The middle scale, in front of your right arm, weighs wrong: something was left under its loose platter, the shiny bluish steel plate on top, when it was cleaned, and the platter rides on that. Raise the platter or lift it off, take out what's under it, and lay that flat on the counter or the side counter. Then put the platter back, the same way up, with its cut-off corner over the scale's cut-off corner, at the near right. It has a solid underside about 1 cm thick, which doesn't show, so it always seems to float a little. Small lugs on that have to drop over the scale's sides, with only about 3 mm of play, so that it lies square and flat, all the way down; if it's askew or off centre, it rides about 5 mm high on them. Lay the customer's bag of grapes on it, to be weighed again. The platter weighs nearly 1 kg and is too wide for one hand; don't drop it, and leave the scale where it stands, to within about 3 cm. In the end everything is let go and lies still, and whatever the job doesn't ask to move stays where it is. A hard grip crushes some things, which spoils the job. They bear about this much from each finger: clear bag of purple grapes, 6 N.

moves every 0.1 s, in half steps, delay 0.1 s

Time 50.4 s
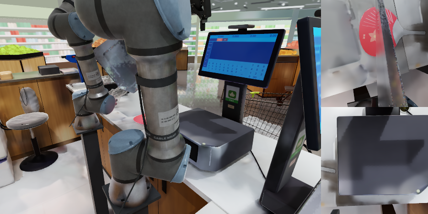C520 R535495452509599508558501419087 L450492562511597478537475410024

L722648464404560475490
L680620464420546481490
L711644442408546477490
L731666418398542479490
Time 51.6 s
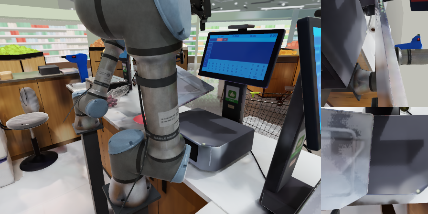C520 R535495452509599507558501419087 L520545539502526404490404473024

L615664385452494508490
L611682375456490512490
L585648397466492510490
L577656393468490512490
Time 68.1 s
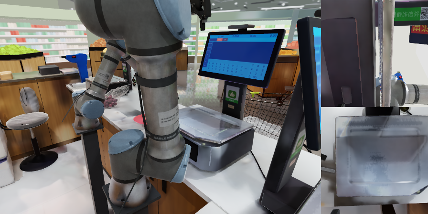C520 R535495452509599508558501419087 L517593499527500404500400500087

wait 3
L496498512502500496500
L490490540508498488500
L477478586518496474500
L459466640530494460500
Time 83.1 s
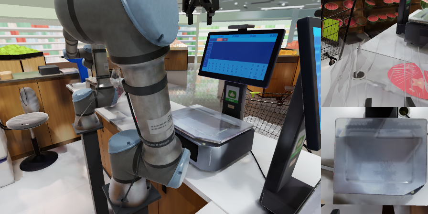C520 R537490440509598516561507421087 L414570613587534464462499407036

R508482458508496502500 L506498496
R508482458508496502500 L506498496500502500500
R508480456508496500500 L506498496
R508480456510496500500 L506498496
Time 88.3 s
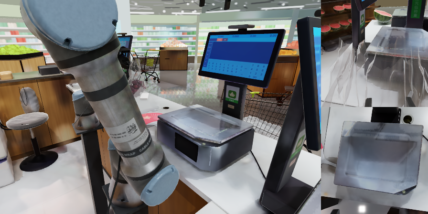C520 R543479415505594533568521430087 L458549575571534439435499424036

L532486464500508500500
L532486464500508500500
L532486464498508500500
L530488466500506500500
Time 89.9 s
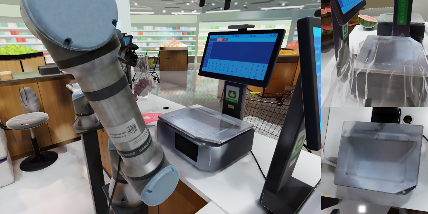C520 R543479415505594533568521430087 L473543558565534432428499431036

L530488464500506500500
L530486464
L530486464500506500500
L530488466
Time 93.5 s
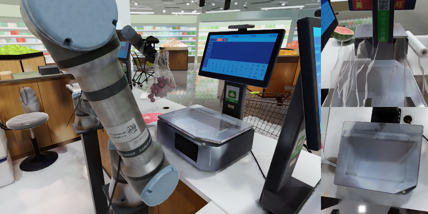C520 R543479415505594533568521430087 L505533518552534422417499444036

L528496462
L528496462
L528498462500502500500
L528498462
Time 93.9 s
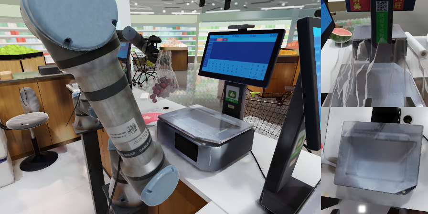C520 R543479415505594533568521430087 L508532513551534421417499445036

L528498460500504500500
L528498460
L528498460
L528498462
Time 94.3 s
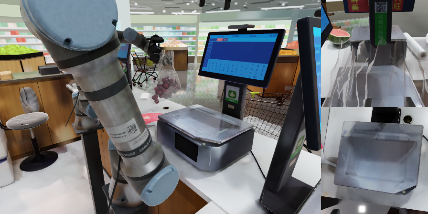C520 R543479415505594533568521430087 L511531508550535421416499446036

L528500462
L528500462498502500500
L528500460
L528502460
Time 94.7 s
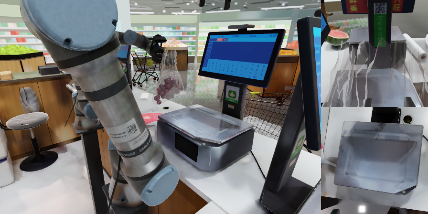C520 R543479415505594533568521430087 L514531503550535420416499447036

L528502460
L528502458500502500500
L528502458
L526502460
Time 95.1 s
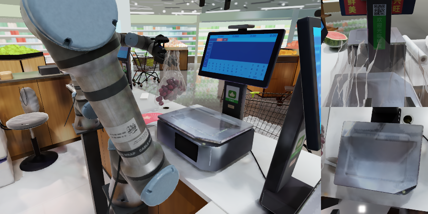C520 R543479415505594533568521430087 L518531498549534420415498447036

L526502460
L526504460500502498500
L526506460
L526506460
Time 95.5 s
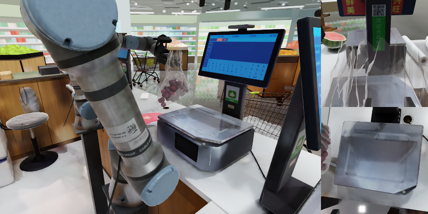C520 R543479415505594533568521430087 L521531494549534420415499448036

L526508458
L526508458
L526508458
L524508460
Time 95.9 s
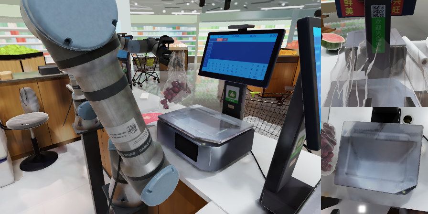C520 R543479415505594533568521430087 L524532489549534420415499448036

L522510460
L520514460500502500500
L520518460
L520520462
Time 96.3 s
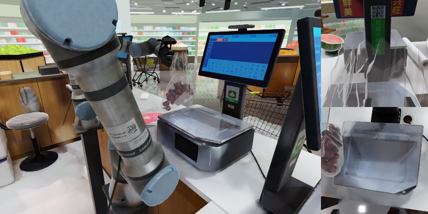C520 R543479415505594533568521430087 L526533484548534419414499448036

L518520464
L518518466
L516516468
L514516470
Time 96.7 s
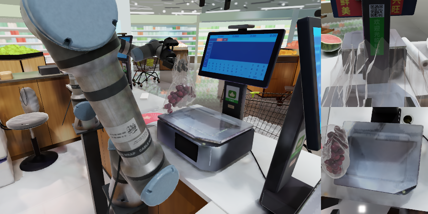C520 R543479415505594533568521430087 L529535479548534419414499449036

L514514474
L512514476
L510512482
L508514488
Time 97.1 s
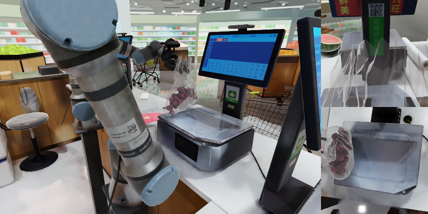C520 R543479415505594533568521430087 L530537476548534419414499449036

L506516492
L504518496
L504518498
L502518498
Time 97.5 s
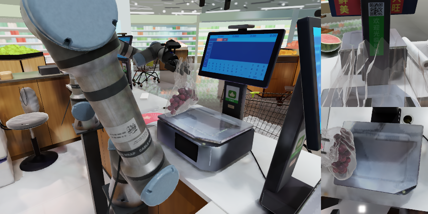C520 R543479415505594533568521430087 L531538475548534419414499449036

L502516498
L502516498
L502516498
L502514500
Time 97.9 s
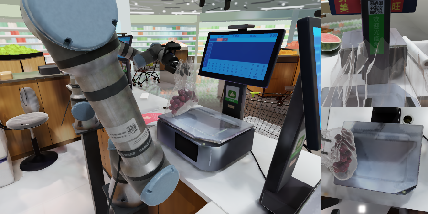C520 R543479415505594533568521430087 L531540474548534419414499449036

L502514500
L502512500
L502512500
L502512500
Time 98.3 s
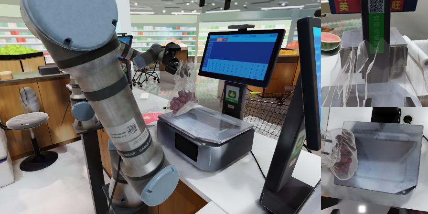C520 R543479415505594533568521430087 L531541474548534419414499449036

L502512500
L502512500
L502512500
L502512500
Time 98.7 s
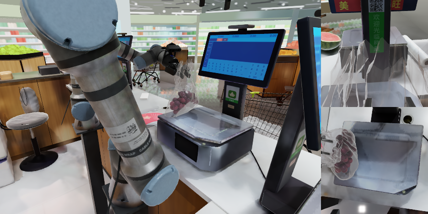C520 R543479415505594533568521430087 L531542474548534419414499449036

L502512498
L502510500
L502510500
L500510500
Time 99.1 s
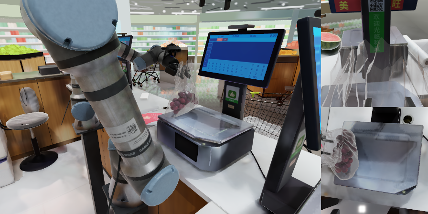C520 R543479415505594533568521430087 L532542474548534419414500449036

L500510500
L500508500
L500508500
L500508500
L500508500
L500508500
L508510492504500506500
L516512484508500510500
L524514476514500514500
L530514470516500516500
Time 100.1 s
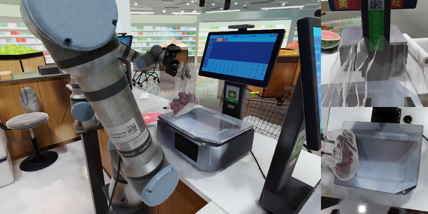C520 R543479415505594533568521430087 L532543473547536419414499449036

L532514468518500516500
L528512472516500514500
L530512472514500514500
L530512470514500514500
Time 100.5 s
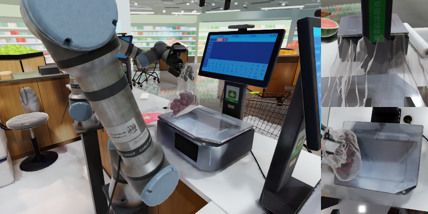C520 R543479415505594533568521430087 L536544469545544422414497449036

L532512468514500514500
L532512466516500514500
L534512466516500514500
L534512466516500514500
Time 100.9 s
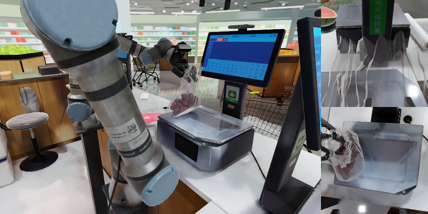C520 R543479415505594533568521430087 L539546465542551425414495449036

L528510472514500512500
L528510472514500510500
L530510472514500510500
L532512470514500512500
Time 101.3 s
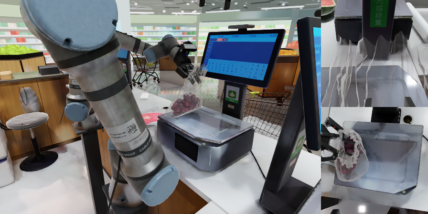C520 R543479415505594533568521430087 L542547462539558428415493448036

L532514468514500512500
L534514466516500514500
L534514466516500514500
L528512472514500512500
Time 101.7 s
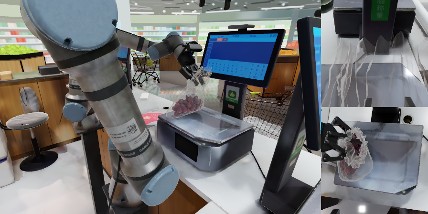C520 R543479415505594533568521430087 L546548458536564432415492448036

L528514472514500512500
L528516472514500512500
L528518472514500512500
L528518472514500512500
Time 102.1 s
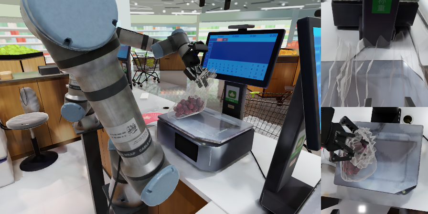C520 R543479415505594533568521430087 L549550454532569435415490448036

L526518474514500512500
L524518476514500512500
L522516478512500510500
L520514482510500508500
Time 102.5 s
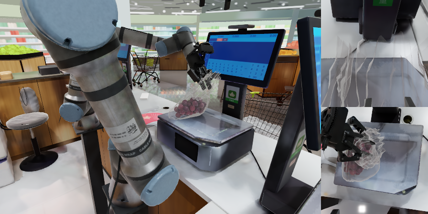C520 R543479415505594533568521430087 L552551451529574439416489447036

L518514484510500508500
L516514486508500508500
L516514488508500508500
L514512490508500506500
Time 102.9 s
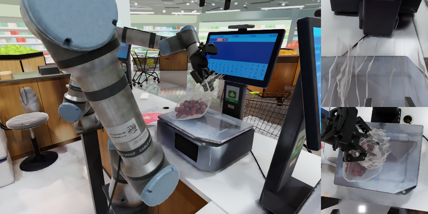C520 R543479415505594533568521430087 L554553449525578443416488447036

L512512490508500506500
L512512492506500506500
L510510492506498504500
L510510492506498504500
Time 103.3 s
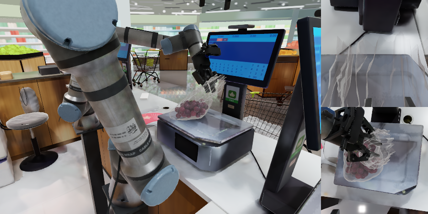C520 R543479415505594533568521430087 L556554448523580445417487446036

L510510492504500504500
L510510494504500504500
L508508494
L508508496504500504500
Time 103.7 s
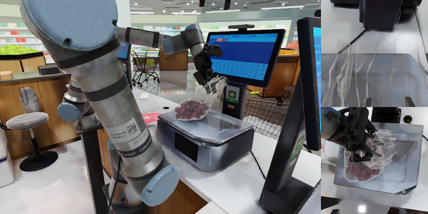C520 R543479415505594533568521430087 L556555447522582446417487446036

L508508496
L508508496
L508508496504500502500
L508508496
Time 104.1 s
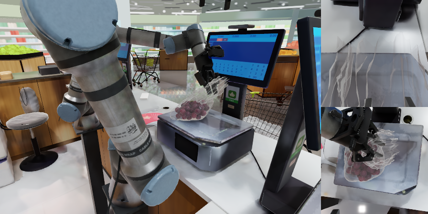C520 R543479415505594533568521430087 L557555446521582447417486446036

L508508496504500502500
L506508496
L506508496504500504500
L506506496
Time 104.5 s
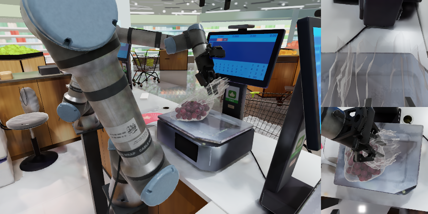C520 R543479415505594533568521430087 L558556445520583448417486445036

L506506498504500502534
L506504498502500502534
L504504500502500500534
L504504500500500500534
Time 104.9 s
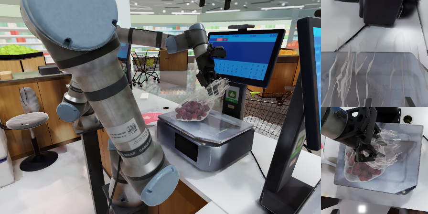C520 R543479415505594533568521430087 L558556445519584449417486445040

L502504500500500500527
L502504500500500500512
L502504500
hold
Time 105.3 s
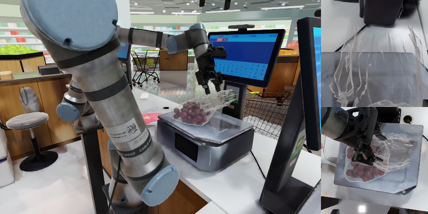C520 R543479415505594533568521430087 L558557445519584450417486445070

hold
hold
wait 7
L492464520500500500517
L484432542500500500517
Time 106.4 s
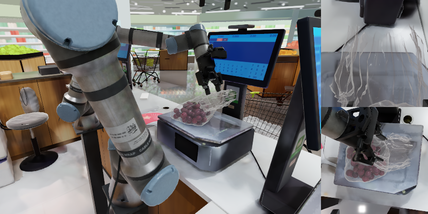C520 R543479415505594533568521430087 L558557445519584450417486445070

L471402558500500500517
L461382568500500500517
L453376570500500500511
L447374572
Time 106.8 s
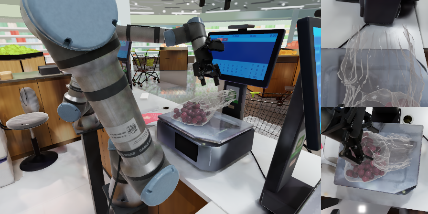C520 R543479415505594533568521430087 L555548451519584450418486445087

L443374572
L441374571
L441374571
L441374571
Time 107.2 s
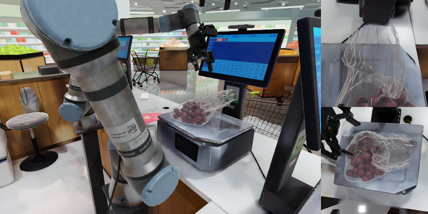C520 R543479415505594533568521430087 L549533459518584450418485445087

L456404556
L470432538
L484460522
L492478512
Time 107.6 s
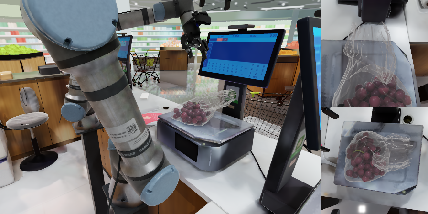C520 R543479415505594533568521430087 L543522466518584450418485445087

L496486506
L498490502
L500494502
hold
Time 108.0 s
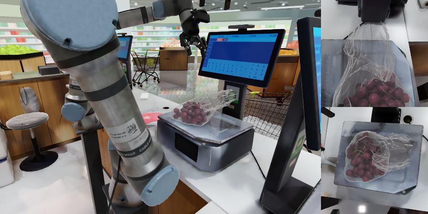C520 R543479415505594533568521430087 L542520467518584450418485445087

hold
hold
hold
hold
